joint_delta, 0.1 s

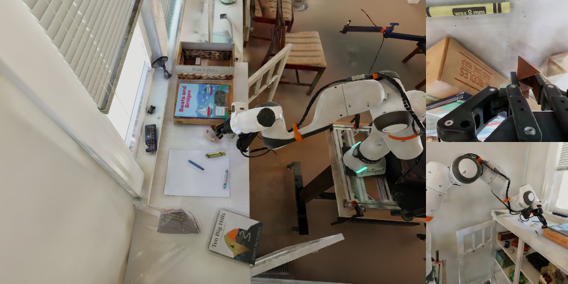R joints 17 25 -14 -96 -27 148 56, 786 19 38, 51 -29 -81, 52 85 2, 21. Camera 763 595 1024, 4 -46 -89, -100 -9 1

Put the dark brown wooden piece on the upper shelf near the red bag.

R499374531376543493421479
